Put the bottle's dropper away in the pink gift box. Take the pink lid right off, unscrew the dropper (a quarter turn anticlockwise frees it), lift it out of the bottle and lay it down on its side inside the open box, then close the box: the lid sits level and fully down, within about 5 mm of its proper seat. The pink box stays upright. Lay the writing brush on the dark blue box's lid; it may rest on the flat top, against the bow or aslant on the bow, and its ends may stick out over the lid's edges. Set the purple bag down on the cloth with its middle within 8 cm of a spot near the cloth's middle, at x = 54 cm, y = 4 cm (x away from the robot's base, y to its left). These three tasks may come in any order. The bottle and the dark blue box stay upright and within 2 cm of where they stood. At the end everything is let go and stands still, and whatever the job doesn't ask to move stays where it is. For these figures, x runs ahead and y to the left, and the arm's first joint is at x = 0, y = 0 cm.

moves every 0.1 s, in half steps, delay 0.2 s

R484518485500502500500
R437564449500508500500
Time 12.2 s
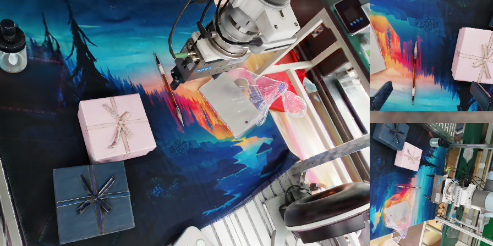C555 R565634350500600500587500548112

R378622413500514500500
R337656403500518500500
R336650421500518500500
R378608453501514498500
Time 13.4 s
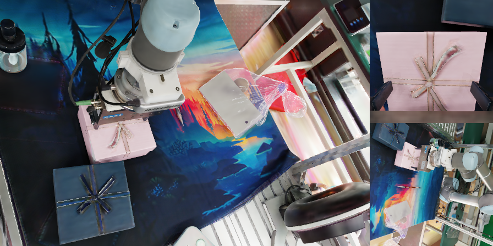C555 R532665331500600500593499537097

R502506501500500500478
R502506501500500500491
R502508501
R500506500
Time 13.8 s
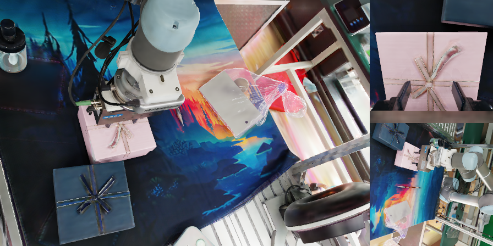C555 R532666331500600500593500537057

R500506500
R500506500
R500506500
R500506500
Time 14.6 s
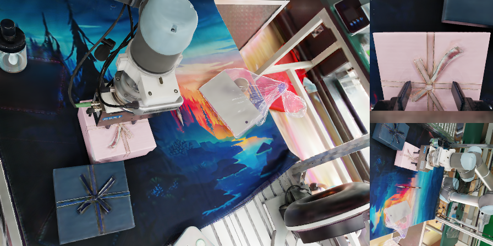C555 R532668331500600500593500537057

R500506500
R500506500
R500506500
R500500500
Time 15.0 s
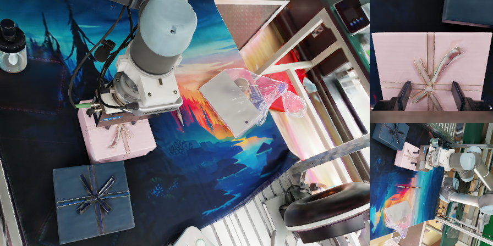C555 R532668331500600500593500537057

hold
R499498502
hold
R502498501
R501498503
R502498501500500500460
R500498500500500500460
R500498500500500500460
R500498500500500500477
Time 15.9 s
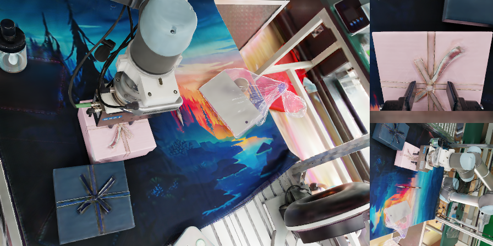C555 R532668331500600500593499537023

R500498500499500502487
R500498500499500502487
R500498500500500500487
R500492500
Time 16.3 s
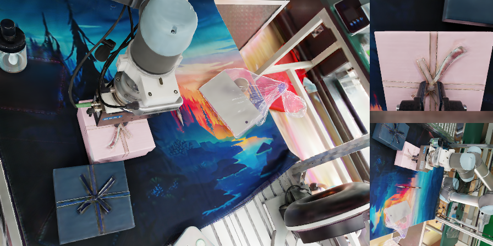C555 R532668331500600500593500537014

R500482500
R498452499
R498426499
R533416483499484502490
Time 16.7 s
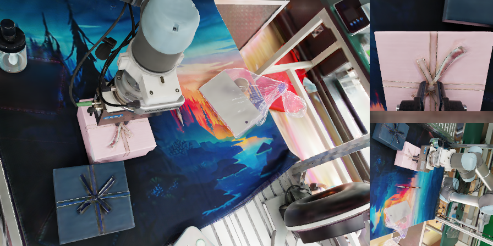C555 R532665332500600501593499537014

R569426468499468502490
R595434457500456500490
R592438458500456500490
R594436459500456500490
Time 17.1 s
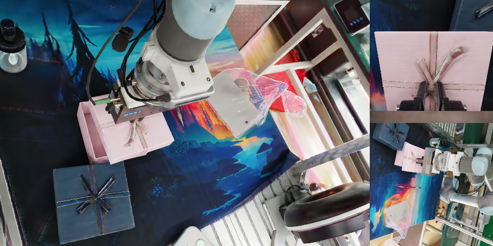C555 R542650327500600500586500551014

R594436459500456500490
R558462473502472501490
R524488489502488501490
R499504502
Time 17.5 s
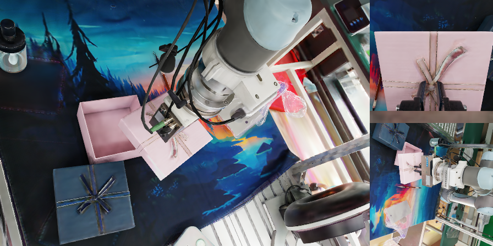C555 R558638320500600500570500572014

hold
hold
R530540479500496500490
R598626445500488500490
R660708423500482500490
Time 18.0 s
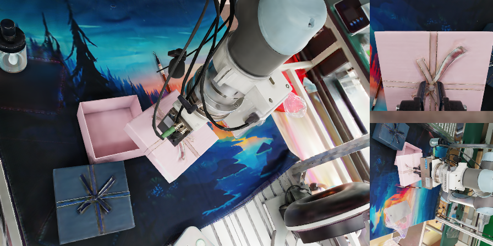C555 R558640319500600500569500572014

R619656449500488500490
R580608473500492500490
R530538491
R523530494
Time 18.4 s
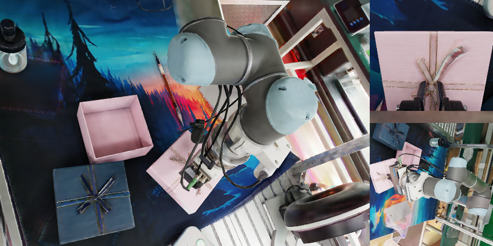C555 R580667309500600500563500577014

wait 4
R500512500
R500524500
R500534500
R499526502
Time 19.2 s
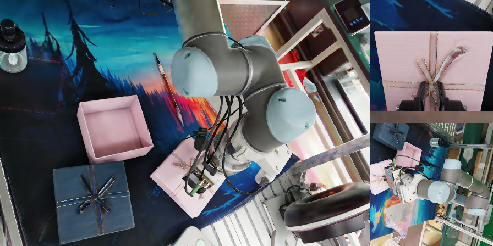C555 R583673308500600500562500578014

R499518502
R500514500
R500514500
R500512500
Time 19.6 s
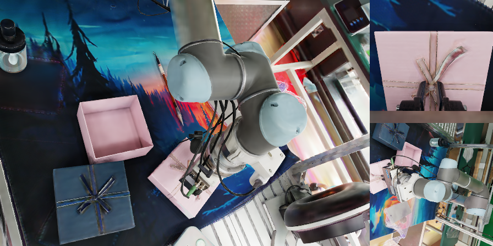C555 R583676308500600500562500578014

R499510502
R500506500
R500506500500500500521
R500502500500500500521
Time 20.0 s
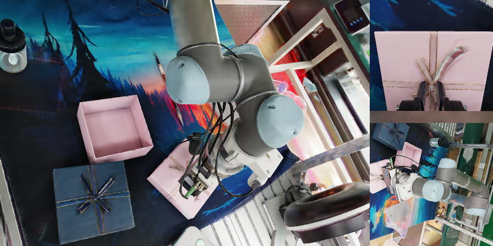C555 R583678309500600500562500578014

R500502500500500500516
hold
hold
hold
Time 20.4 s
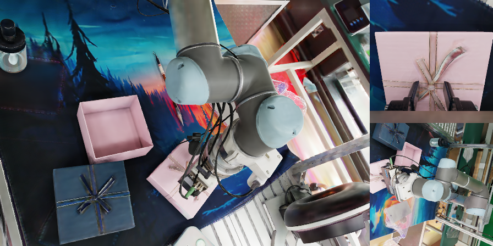C555 R583678308500600500562500578034

hold
R500492500
R500480500
R500472500500500500540
R501468498498500499540
R464450515511508509540
R430434531521514519533
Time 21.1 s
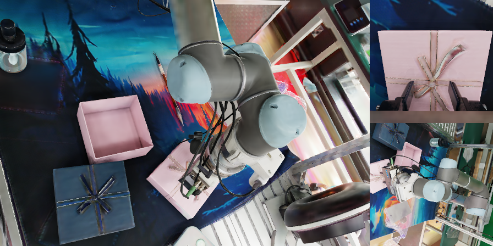C555 R583675309500600501562499578067

R404426540531518525520
R405432543531518525507
R440456525519512515500
R475482510506506506500
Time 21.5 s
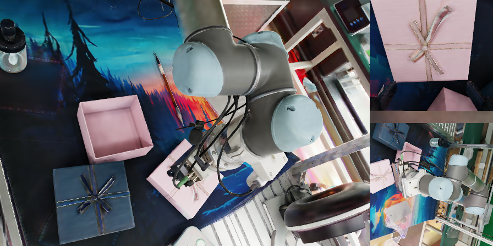C555 R568663315488598518570496571099

hold
R501494498
R501494498
R500494500
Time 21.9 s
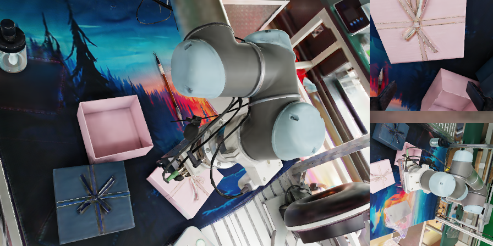C555 R565661317485597521572496569099

hold
hold
hold
hold
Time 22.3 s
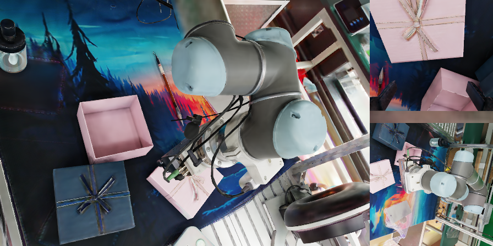C555 R565661317485597521572496569099

R448504507506506506500
R318512536521518523500
R162514592542534542500
R238506579533526534500
R212490622542528535500
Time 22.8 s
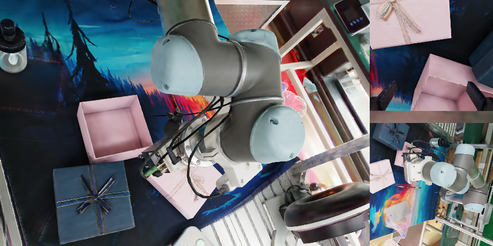C555 R536663323476591534579498561099

R199472664549526535500
R240474645543524529500
R316468628536516519500
R381476594526510512500
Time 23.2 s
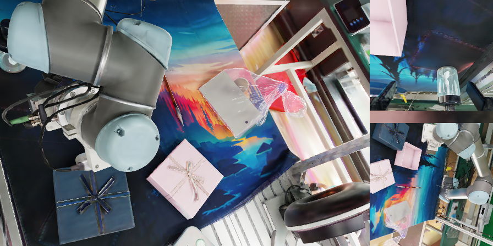C555 R483659349467571563589500546099

R402482577521508509500
R476494518
hold
hold
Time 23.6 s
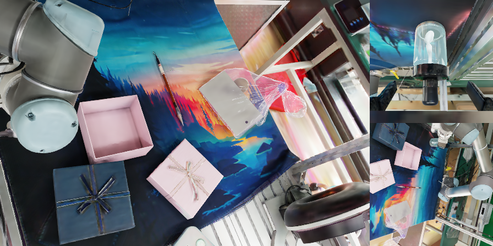C555 R468656361467562571591500543099

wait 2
R497506508
R493514517
R492516519
R491516518
R491516518
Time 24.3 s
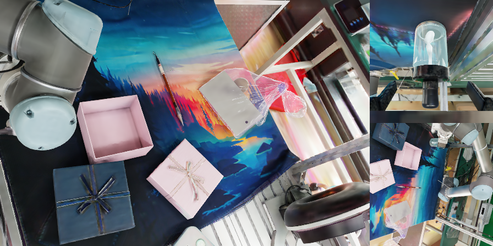C555 R467658363467562571591500543099

R491514518
R492512516
R492512516
R492514516
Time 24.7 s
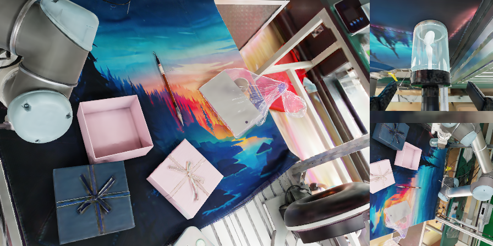C555 R465660366467562571591500543099

R493512514
R494510513
R496508509500500500495
R497506508500500500495
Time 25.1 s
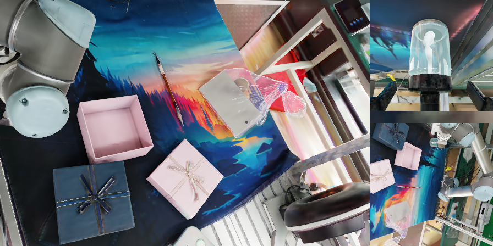C555 R464663369467562571591500543099

R498502503500500500492
R499500502500500500492
R500500500500500500492
R500500500500500500492
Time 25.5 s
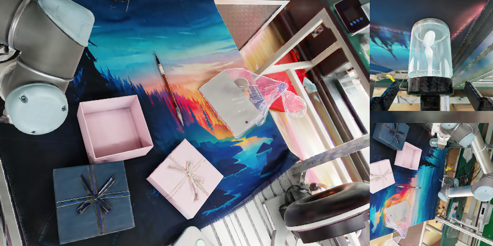C555 R464663370467562571591500542090

R500500500500500500492
R500500500500500500492
R500500500500500500492
R500500500500500500492
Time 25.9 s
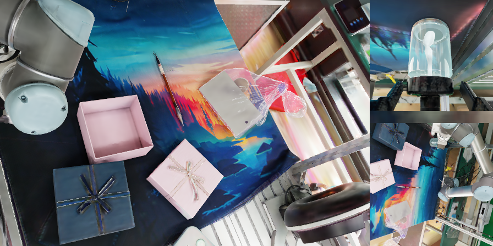C555 R464663370467562571591500542078

R500500500500500500492
R500500500500500500492
R500500500500500500492
R500500500500500500492
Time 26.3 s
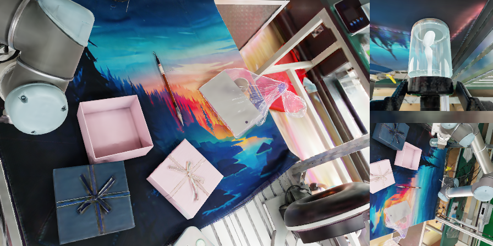C555 R464663370467562571591500542066

R500500500500500500492
R500500500500500500495
R500500500500500500495
R500502500500490500506
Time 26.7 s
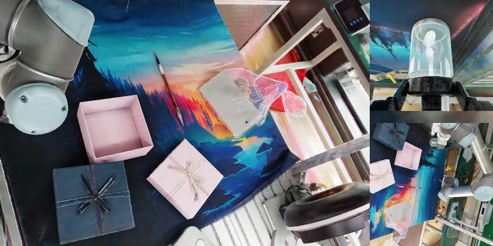C555 R464663370467562571591500542065

R500506500500480500500
R498506499500466500500
R499504497500458500500
R499500497500454500500
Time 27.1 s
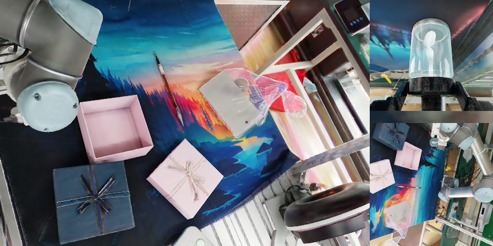C555 R463664370459562567585500552065

R501500498500454500500
R500500500500454500500
R500500500500452500500
R501500498500454500500
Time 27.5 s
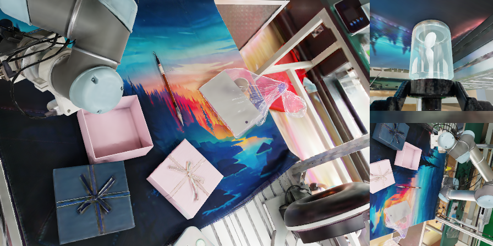C555 R463664369441562553567500575065

R501500498500454500500
R501500498500454500500
R500500500500452500500
R501500498500454500500
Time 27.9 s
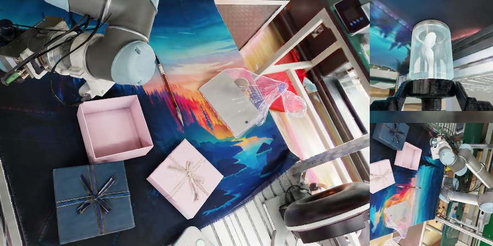C555 R463664369429562533542500591065

R501500498500454500500
R501500498500454500500
R501500498500454500500
R501500498500454500500
